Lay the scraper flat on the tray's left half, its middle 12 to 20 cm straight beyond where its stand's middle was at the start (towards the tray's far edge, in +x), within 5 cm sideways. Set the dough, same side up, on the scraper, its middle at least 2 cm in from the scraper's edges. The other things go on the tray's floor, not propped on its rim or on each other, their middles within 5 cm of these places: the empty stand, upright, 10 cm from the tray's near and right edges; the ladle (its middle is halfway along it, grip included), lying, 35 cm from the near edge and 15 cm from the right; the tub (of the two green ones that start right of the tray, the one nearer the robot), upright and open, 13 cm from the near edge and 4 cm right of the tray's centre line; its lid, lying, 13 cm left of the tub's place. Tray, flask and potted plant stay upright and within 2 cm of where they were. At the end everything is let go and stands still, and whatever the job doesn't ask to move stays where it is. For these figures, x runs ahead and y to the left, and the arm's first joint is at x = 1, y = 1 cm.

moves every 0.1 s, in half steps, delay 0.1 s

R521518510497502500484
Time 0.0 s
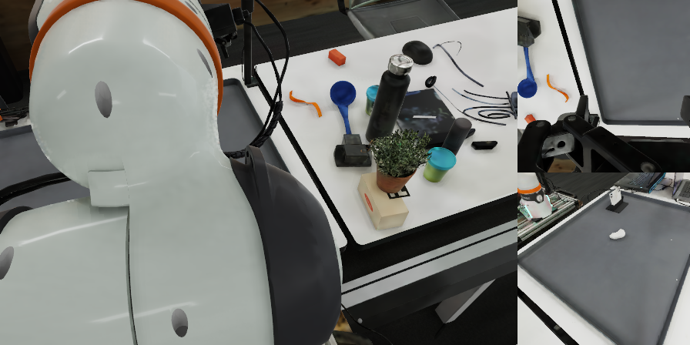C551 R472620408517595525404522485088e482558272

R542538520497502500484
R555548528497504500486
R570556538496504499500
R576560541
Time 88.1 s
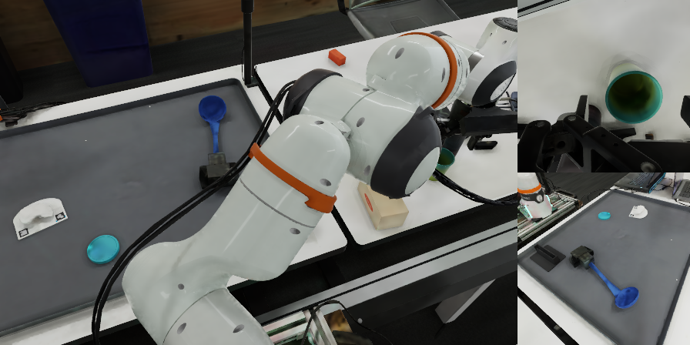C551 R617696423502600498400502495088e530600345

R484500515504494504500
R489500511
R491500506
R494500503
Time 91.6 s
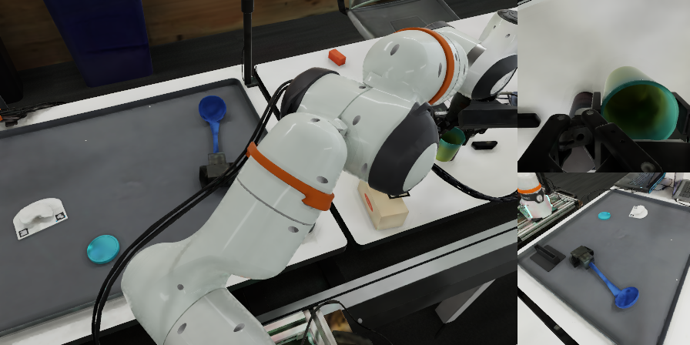C551 R616693426500600501400500500065e529600346

hold
hold
hold
R503498500
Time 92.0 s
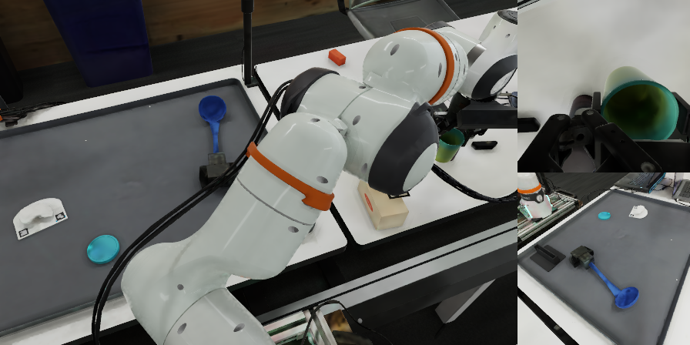C551 R615693425500600501400500502065e529600346

R501496501
R501496501
hold
hold
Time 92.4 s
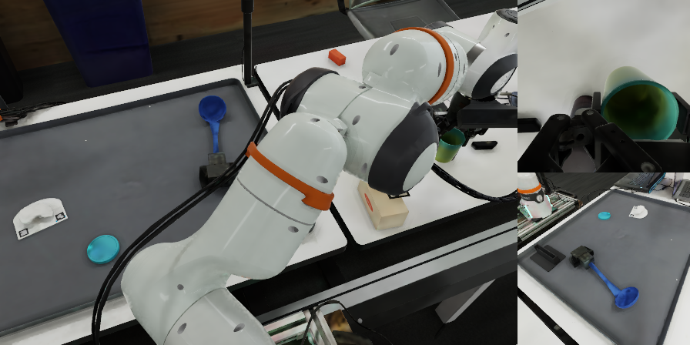C551 R616693425501600500400501502065e529599346

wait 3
R474470511
R450440521
R423410530
R405388534
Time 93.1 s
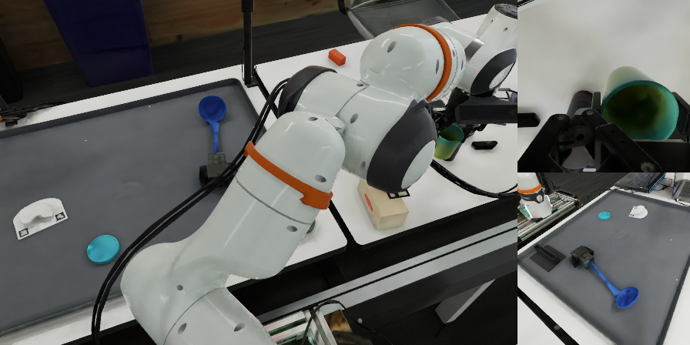C551 R612688428501600500400501502065e527597346

R394382528
R389384521
R387392513
R385398508
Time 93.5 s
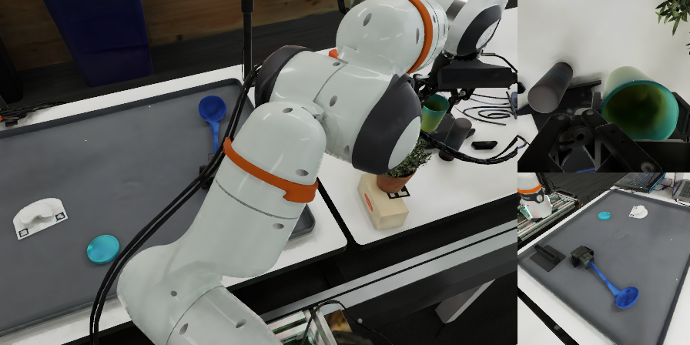C551 R598669436501600500400501501065e519588345

R380408503
R376414498
R381430493
R388442486
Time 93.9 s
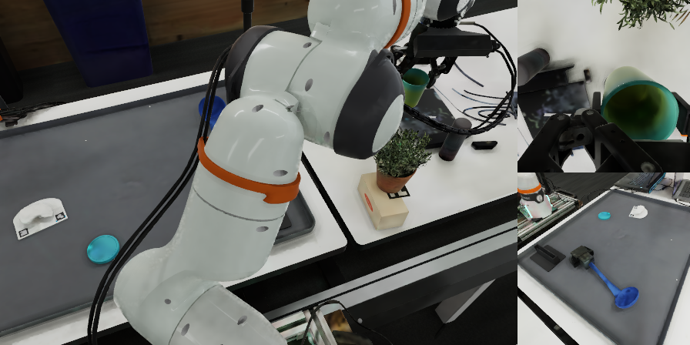C551 R582655439501600500400501501065e511580342

R396454482
R398464476
R399472473
R397474472
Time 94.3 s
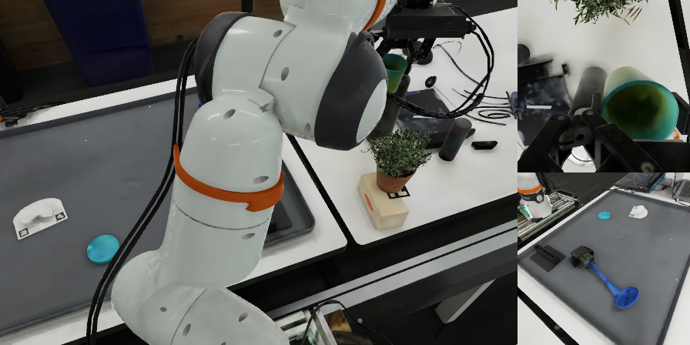C551 R568648439501600500400501502065e504573338

R394482466
R393486465
R393492462
R394498458
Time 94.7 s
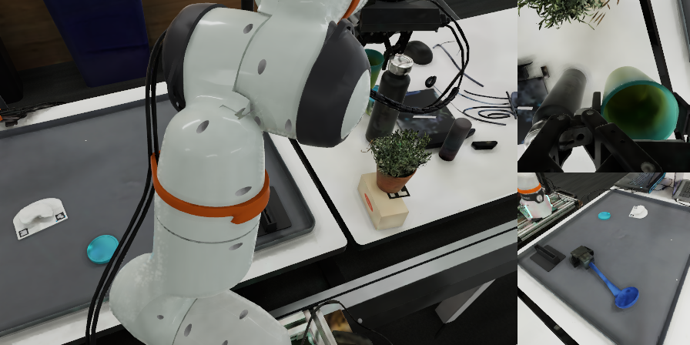C551 R554644437500600499400500502065e497567332

R397506458
R400510458
R403518455
R403524452
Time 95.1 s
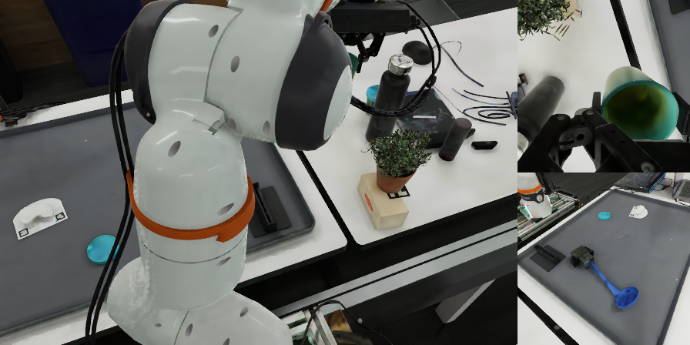C551 R539644433499600498400499501065e491562325

R406528449506500497490
R407532448506500497490
R409536446507500499490
R412538446507500499490
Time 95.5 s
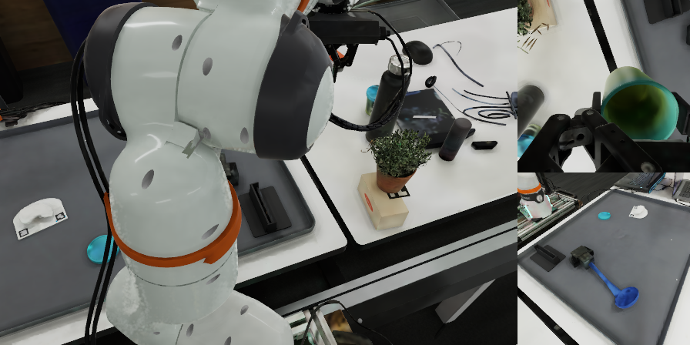C551 R526647427499600497400499501065e486559318

R413542445507500499490
R414544444507500499490
R414546444507500499490
R414546444508502500490
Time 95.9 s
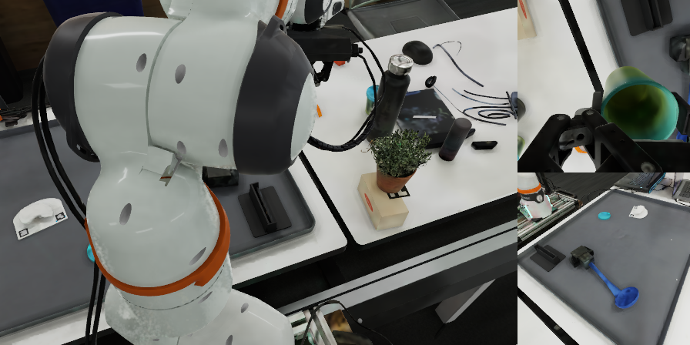C551 R514653421500600497400500500065e481557311

R414546444508502500490
R414546444508502500490
R413546445507502502490
R413548445508502503490
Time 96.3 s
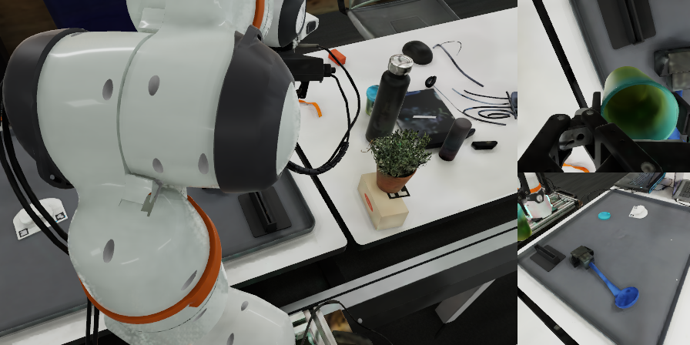C551 R502659414501600496400501500065e477556304

R414546447508502503490
R414548447508502503490
R414546447508502503490
R416546445508504503490
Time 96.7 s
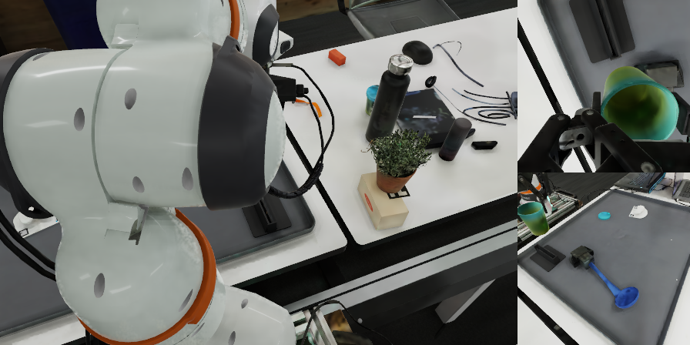C551 R490665408501600496400501500065e474555299

R416546445510504502490
R419546445510504502490
R419546445508502503490
R419546445508502503490
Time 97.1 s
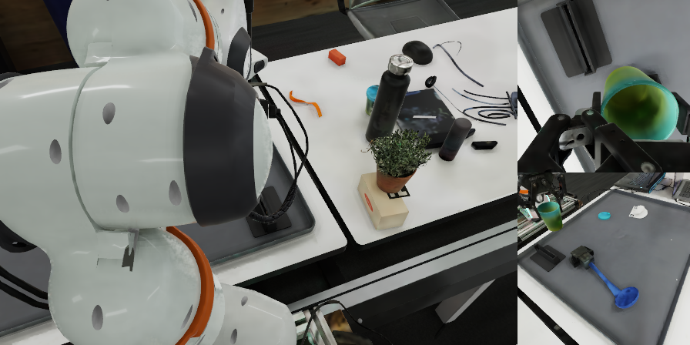C551 R478671401501600497400501500065e472555294

R420546447507504502490
R421546448507504502490
R423546447507504502490
R423546447508504503490
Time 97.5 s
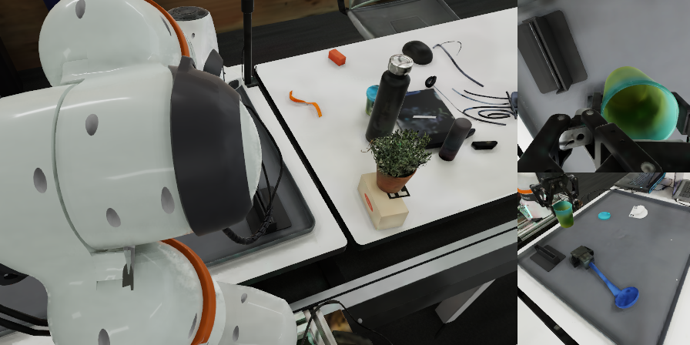C551 R466677394501600497400501500065e470555291

R424546448508504503490
R427546448508504503490
R427546448507504502490
R429546450507504502490
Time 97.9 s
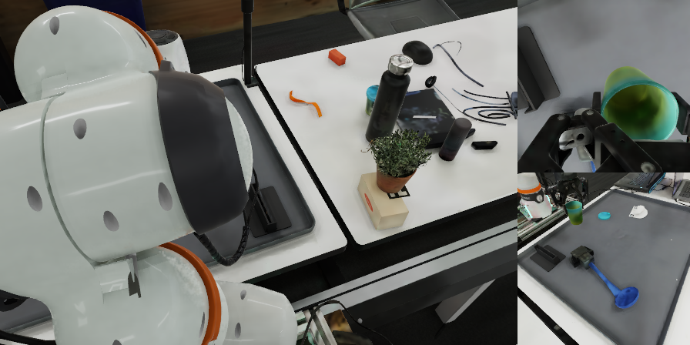C551 R454683388501600497400501500065e469556289

R430552451507504502490
R431558452506504503490
R437562455506504503490
R458550468504504504490
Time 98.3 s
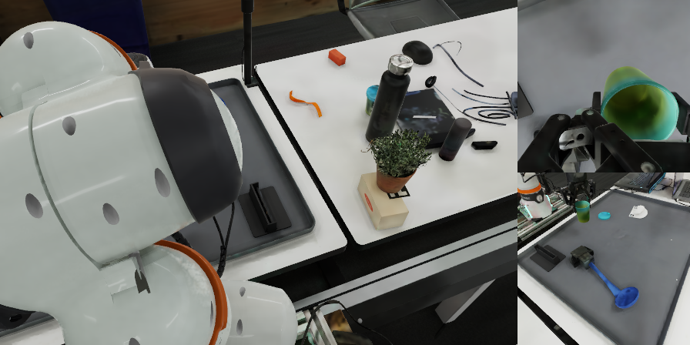C551 R443690381502600499400502500065e468556289

R472554477504504504490
R483554486504504504490
R486556488504504504490
R486554488
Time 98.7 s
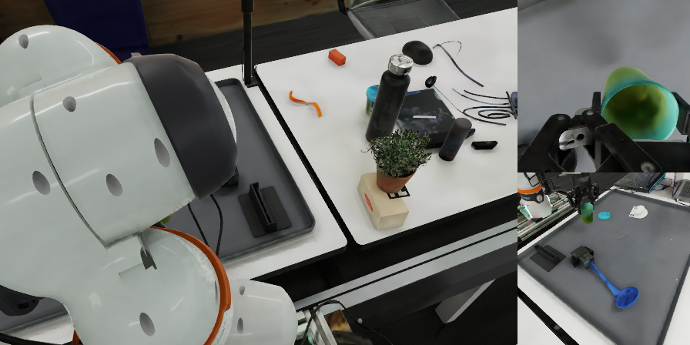C551 R438695378501600499400501500065e468556292

R492542491
R497538494
R501534496
R506532497
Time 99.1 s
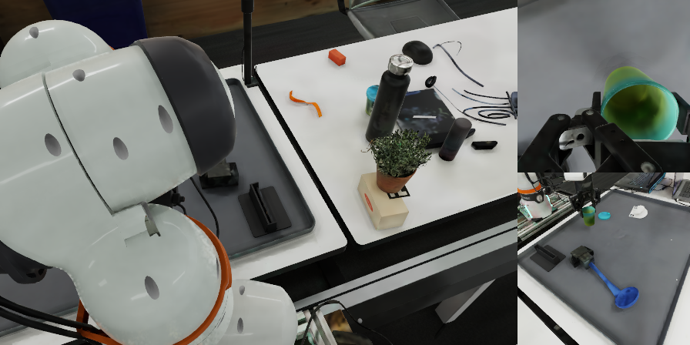C551 R436700378500600499400500500065e467556297

R507532496
R510532496
R511532497
R511528497
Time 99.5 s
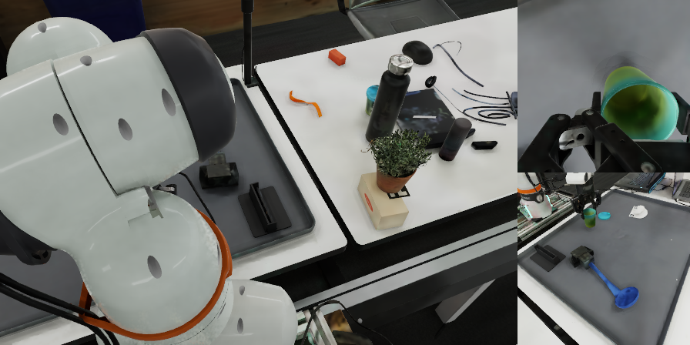C551 R436703377500600499400500500065e467556300

R511522497
R511518497
R513514499
R513510499
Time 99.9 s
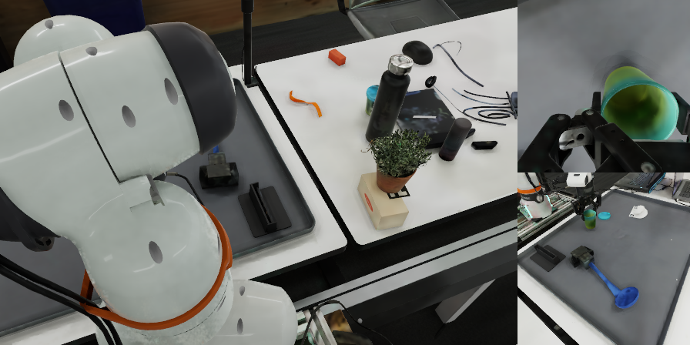C551 R436704377500600499400500500065e467556302

R513510499
R513510499
R511510497
R509506497
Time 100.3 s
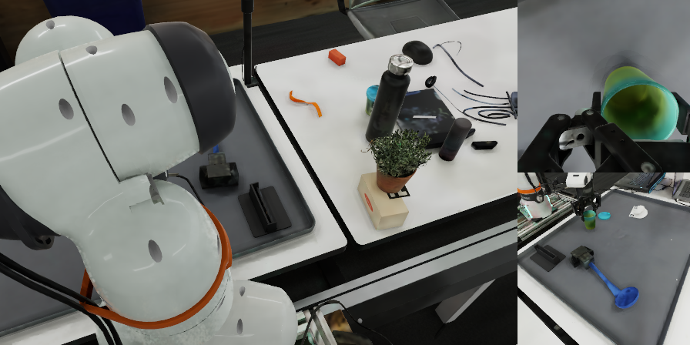C551 R437705377500600500400500501065e467556303

R504504499
hold
hold
hold
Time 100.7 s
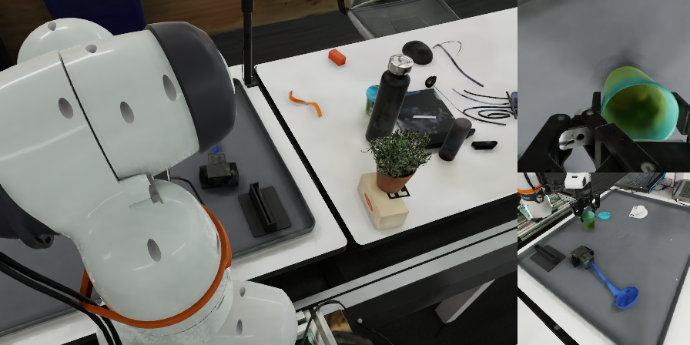C551 R437706377500600501400500501065e467556303

R500498500500500500522
R500496500500500500522
R500496500500500500522
R500496500500500500517
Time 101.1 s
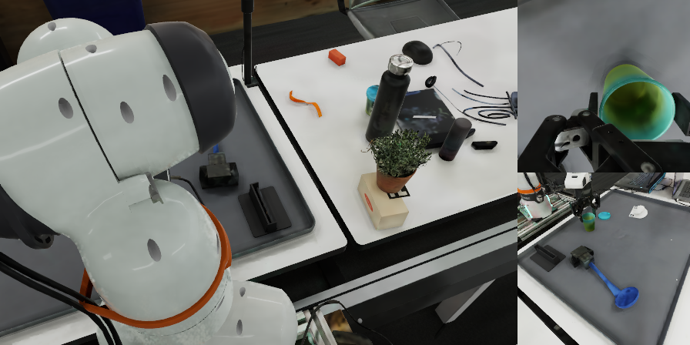C551 R437706377500600501400500501079e467556302

R500456500500500500508
R500416500
R499392499
R496378496
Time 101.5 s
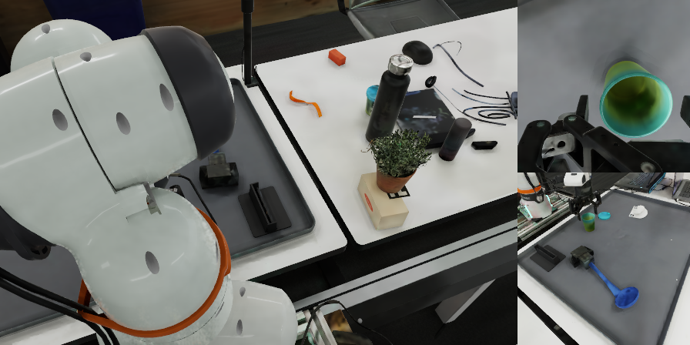C551 R438700378501600501400501503087e467556297

R496384490
R496394487497496503500
R496426484496496504500
R493454484494496506500
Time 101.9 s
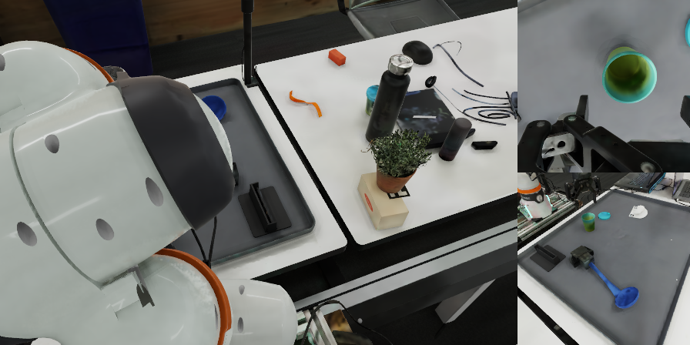C551 R438686379503600503400503504087e468557283

R490476484493494507500
R489488486493494507500
R489492486493494507500
R489492486493496507500
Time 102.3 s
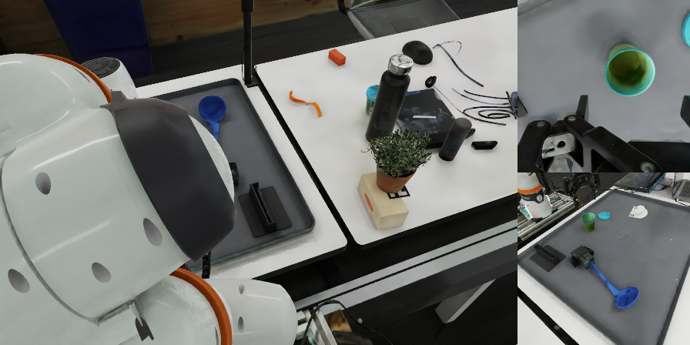C551 R439684378503600503400502503087e468557279

R490492490494496506500
R492490494496498504500
R496492499
R497496500
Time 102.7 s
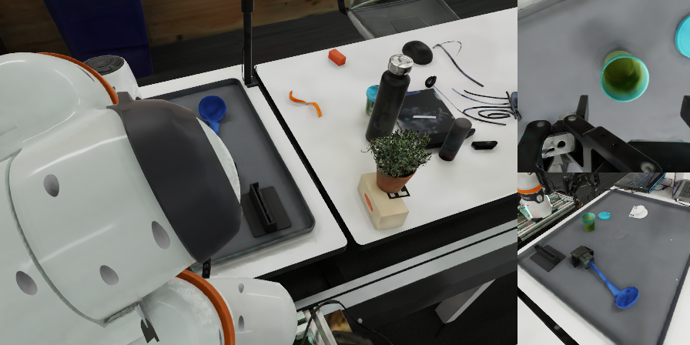C551 R437683377500600500400500501087e469557279

hold
hold
hold
hold
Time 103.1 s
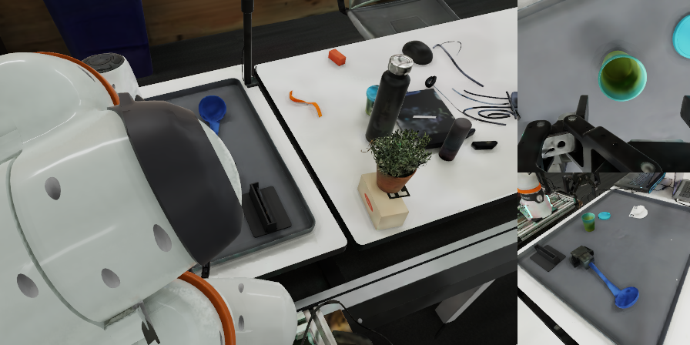C551 R437683377499600500400499501087e469557279

hold
hold
hold
hold
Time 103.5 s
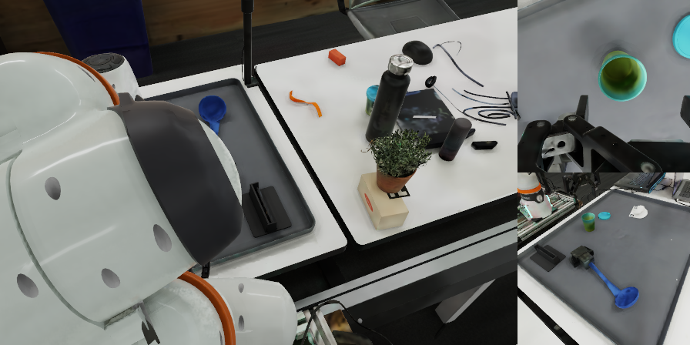C551 R437683377499600500400499501087e469557279

hold
hold
hold
hold
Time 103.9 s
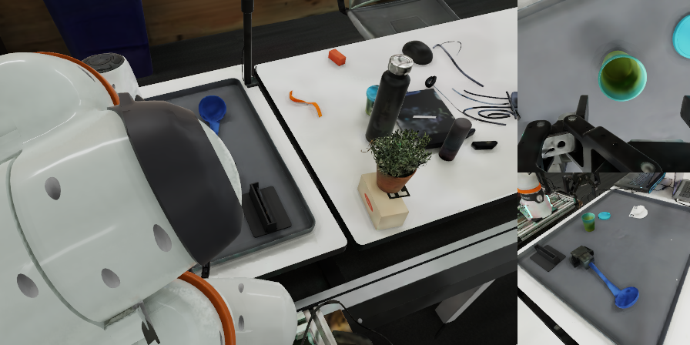C551 R437683377499600500400499501087e469557279

hold
hold
hold
hold
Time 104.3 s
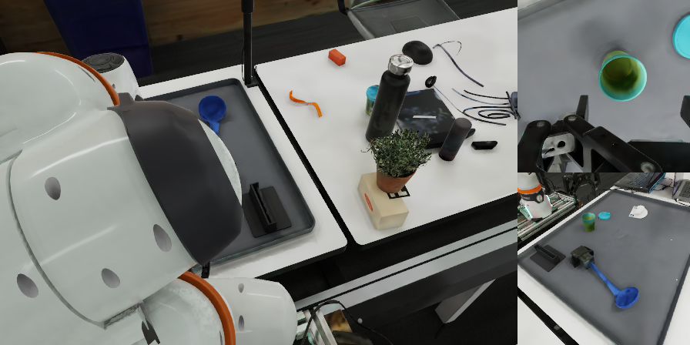C551 R437683377499600500400499501087e469557279

done
